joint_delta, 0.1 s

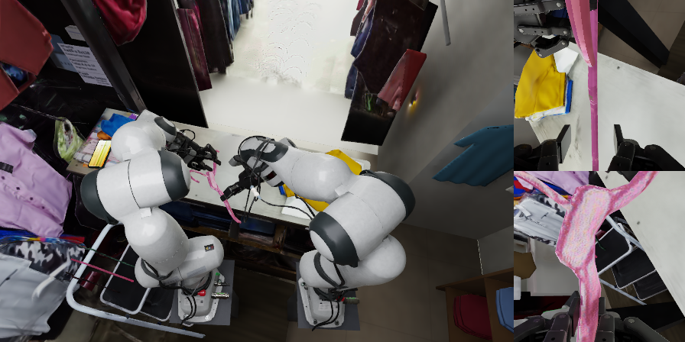R joints 7 -6 29 -148 73 127 -63, 281 149 179, -27 71 -66, 56 -44 -70, 24. L joints 18 3 -2 -135 -41 108 -152, 424 208 175, -15 -69 -71, -26 72 -64, 51. Camera -171 -3 1184, 50 3 -87, 3 -100 -1

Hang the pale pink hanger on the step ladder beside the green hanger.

R500500500500500500500476 L500500500500500500500458
